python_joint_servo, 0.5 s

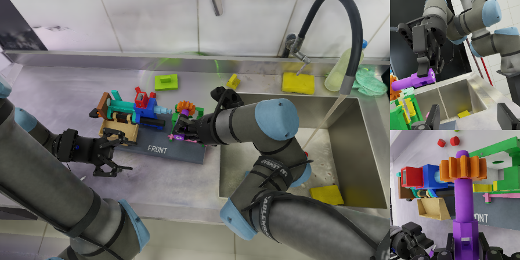R joints -36 -98 -134 7 103 69, 383 100 422, 24 67 -70, -8 -70 -71, 29. L joints -40 -115 -125 -122 53 197, 323 236 384, -8 -100 5, -96 6 -27, 67. Camera 73 10 1020, 47 8 -88, 9 -100 -4
right.servo_j([-0.625, -1.714, -2.346, 0.130, 1.802, 1.211])
right.gripper.move(0.029)
left.servo_j([-0.701, -2.003, -2.186, -2.135, 0.930, 3.434])
left.gripper.move(0.067)

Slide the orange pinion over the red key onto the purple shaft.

right.servo_j([-0.625, -1.782, -2.366, 0.217, 1.802, 1.211])
right.gripper.move(0.000)
left.gripper.move(0.066)
